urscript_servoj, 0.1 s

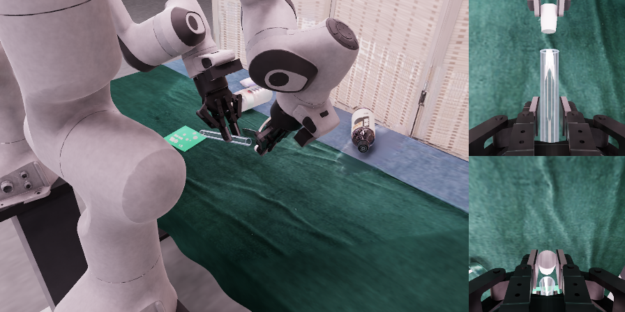R joints 7 -5 -6 -153 44 139 10, 399 -173 144, 0 46 -89, -100 -1 0, 17. L joints -31 7 -1 -143 -69 151 75, 400 -52 125, 0 -54 -84, -100 0 0, 19. Camera -159 -675 639, 55 60 -57, 74 -68 0
servoj([0.1162, -0.0912, -0.1046, -2.6734, 0.7632, 2.4341, 0.1696]) # right
rq_move(203) # right
servoj([-0.5440, 0.1218, -0.0152, -2.4993, -1.2085, 2.6307, 1.3106]) # left
rq_move(198) # left

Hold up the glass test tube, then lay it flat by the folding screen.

servoj([0.1220, -0.0919, -0.0981, -2.6758, 0.7738, 2.4430, 0.1739]) # right
rq_move(255) # right
servoj([-0.5440, 0.1218, -0.0150, -2.4994, -1.2085, 2.6298, 1.3109]) # left
rq_move(255) # left
